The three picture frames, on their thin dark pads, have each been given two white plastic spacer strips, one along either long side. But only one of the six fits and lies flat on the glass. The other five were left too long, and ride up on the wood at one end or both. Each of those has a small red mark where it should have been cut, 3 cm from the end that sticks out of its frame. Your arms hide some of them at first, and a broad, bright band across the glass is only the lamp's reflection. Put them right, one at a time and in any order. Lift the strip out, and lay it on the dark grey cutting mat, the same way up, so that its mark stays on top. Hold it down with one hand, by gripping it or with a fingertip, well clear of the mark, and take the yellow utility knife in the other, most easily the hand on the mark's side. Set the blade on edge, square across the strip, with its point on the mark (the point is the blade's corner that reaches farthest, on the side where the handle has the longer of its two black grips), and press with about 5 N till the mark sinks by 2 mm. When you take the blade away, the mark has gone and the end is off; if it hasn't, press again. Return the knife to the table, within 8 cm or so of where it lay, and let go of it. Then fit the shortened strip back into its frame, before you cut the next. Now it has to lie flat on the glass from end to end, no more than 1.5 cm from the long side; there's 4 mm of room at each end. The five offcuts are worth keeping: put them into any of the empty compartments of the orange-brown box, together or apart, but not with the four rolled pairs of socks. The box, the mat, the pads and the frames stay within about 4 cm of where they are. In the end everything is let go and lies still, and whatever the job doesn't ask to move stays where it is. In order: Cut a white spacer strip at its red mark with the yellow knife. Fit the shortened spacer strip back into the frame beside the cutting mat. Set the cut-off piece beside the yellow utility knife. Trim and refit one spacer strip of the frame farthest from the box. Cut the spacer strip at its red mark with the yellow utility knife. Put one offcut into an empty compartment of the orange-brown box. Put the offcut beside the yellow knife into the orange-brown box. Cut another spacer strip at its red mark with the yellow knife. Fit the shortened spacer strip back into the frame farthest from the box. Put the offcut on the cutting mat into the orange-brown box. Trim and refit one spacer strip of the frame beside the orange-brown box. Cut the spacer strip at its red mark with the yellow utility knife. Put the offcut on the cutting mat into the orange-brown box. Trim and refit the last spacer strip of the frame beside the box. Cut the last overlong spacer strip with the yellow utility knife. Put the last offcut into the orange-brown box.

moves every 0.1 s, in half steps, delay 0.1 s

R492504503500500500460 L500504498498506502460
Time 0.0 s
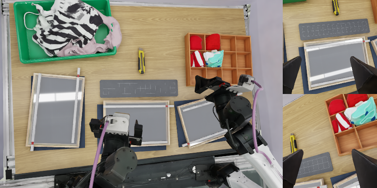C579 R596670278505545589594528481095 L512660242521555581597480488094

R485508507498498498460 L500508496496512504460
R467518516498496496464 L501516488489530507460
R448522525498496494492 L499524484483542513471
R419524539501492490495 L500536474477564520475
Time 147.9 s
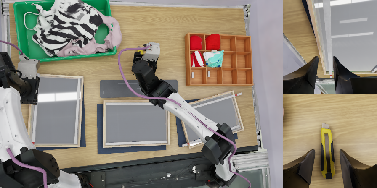C579 R538706305501554584600499500048 L430703256500600499600500496027

R500486506
R502494502
R504498500
R504498500
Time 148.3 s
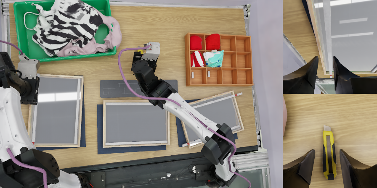C579 R537705306500553585600500499048 L430703256500600499600500496027

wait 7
R500504498 L502506500
R500510496500496498500 L506514500
R498516494 L508518501
R500520494 L508522499500498500500
R498518496 L508524495
R498518498 L508522495
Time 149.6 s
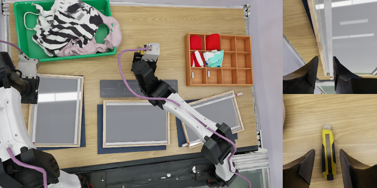C579 R537706306500553585600500499048 L430704257499600500600501496027

R498520498 L506522494
R500528496 L507526492
R500530494496496498500 L507528492
R500534494496496496500 L509530491
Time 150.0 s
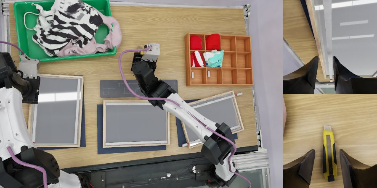C579 R537706306500552586600502499048 L430706257499600501600501496027

R500538494496496496500 L507530492
R500538494496496496500 L509528491
R502538494494496496500 L509522493
R502536494494496496500 L507520492
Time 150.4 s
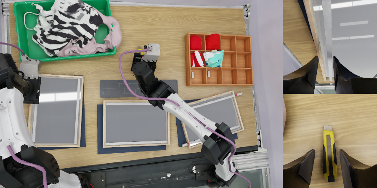C579 R537707306499551586600502499048 L430707258498600502600502496027

R500534494494496496500 L509518491494498498500
R501534492494496496500 L507518490494498498500
R499534492494496496500 L507518490494498498500
R500534494494496496500 L507518490494498498500
R500530494494496496500 L507516490
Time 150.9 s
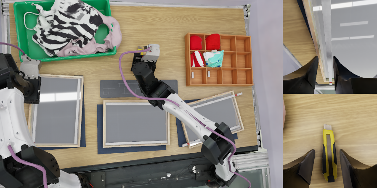C579 R537708306499551586600502500048 L430708257498600501600502497027

R500520496 L504512494
R500506498 L500508496
L500502500
hold
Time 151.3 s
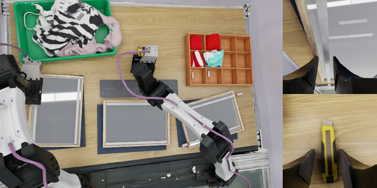C579 R537711305499553585600500501048 L431710256499600499600501497027

hold
hold
R500498500500500500460 L498498500500500500473
R500498500500500500460 L498498500500500500473
R500498500500500500464 L498498500500500500483
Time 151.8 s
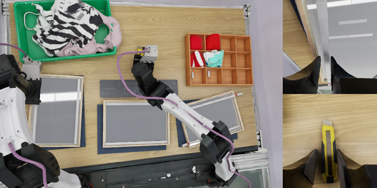C579 R537711305499553585600500502033 L431710256499600499600501497013

R500498500500500500474 L498498500500500500492
R500498500500500500474 L498498500500500500492
R502500500500500500473 L498498500500500500492
R500498500
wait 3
L500492500
L500486500
R500494500 L502470500
R500488500 L504454500
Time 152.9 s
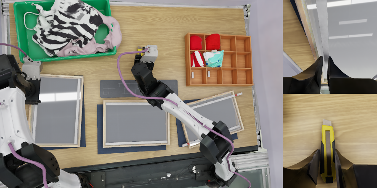C579 R537711305498553585600500502028 L431710256500600499600500497009

R502472498 L520440499502492500492
R502458498498502502490 L536432494502484500492
R511440493491504507490 L571436485502466500492
R517422487483508515490 L595432482504454502492
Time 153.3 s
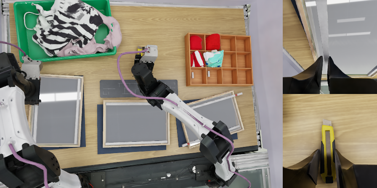C579 R537711305498554584600500502028 L434706256501600496600499501009

R528410478470514528490 L624444480508434503492
R534398474463522542490 L644462470506418502492
R546396473452532553490 L652484472502402500492
R550402467444540562490 L653492486504394500492
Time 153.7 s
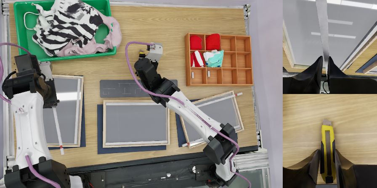C579 R540708301497567574600507497028 L453701253501600496597500526009

R549414457437548564490 L648496510508388503492
R548428445432552563490 L645496522510384503492
R544434437428556561490 L644494540512384503492
R541434433426558559490 L641494550512386503492
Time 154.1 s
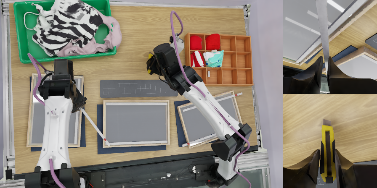C579 R549701298491584553591528469028 L476702252501600494576503565009

R539436434426564557490 L640494562512390501492
R536446436424566553490 L639496574510396501492
R534456436420568549490 L634500585510408499492
R532458438421570547490 L630506587508418499492
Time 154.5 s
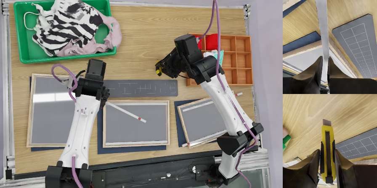C579 R556694292480594527568534435028 L499703259500600498540502592009

R532464440419572545490 L610514570504436500492
R534472438415572540490 L590516558502448500492
R534468436415572538490 L559522540500464502492
R535464434415570536490 L536526525500474502492
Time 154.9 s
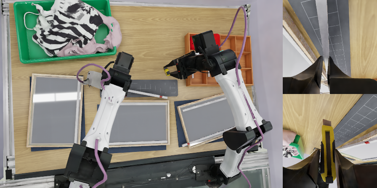C579 R563691287466594505536518408028 L518706270501600501515499599009

R527466430424560533490 L515526513500484502492
R517452431436552530490 L505524510502490502492
R498448436456536523490 L499518512504494500492
R486450443469524520490 L499520510504496500492
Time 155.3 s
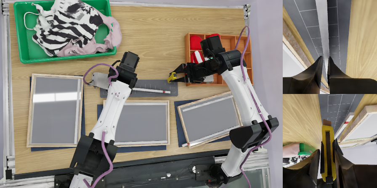C579 R569694279454587483508485401028 L521711271500600499507501600009

R475470454481512515490 L496522504
R470490464489504513490 L494524498
R472496474495502510490 L492524495498498504492
R473492480499500510490 L494520496
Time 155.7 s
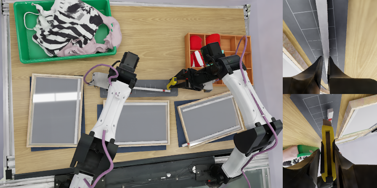C579 R568696273450583477503475403028 L522713272501600500507500600009

R475480488501500508490 L492516495
R479472489501500508490 L494510498
R483468489499502508490 L494508498
R485468487498502506490 L494508498
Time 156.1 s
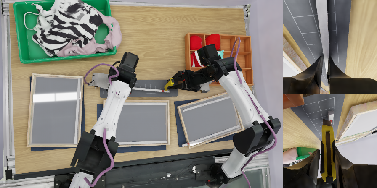C579 R567699273449583477504476403028 L521714272500600499507501600009

R487466485498502506490 L494508498
R487466485498502506490 L494508498
R487464485498502506490 L494508498
R489466485 L494508498
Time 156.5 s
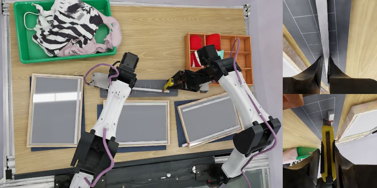C579 R566698273448583478503476403028 L521714272500600499507501600009

R491472489 L494508498
R497484490 L496508498
R501498492 L496508498
R502504496 L496508498
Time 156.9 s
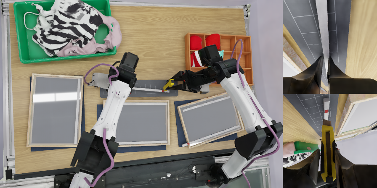C579 R564694272446581479503477403028 L521714272500600499507501600009

R502506498 L494508498
R502506500 L494508498
R502506500 L494508498
R502506502 L496508498
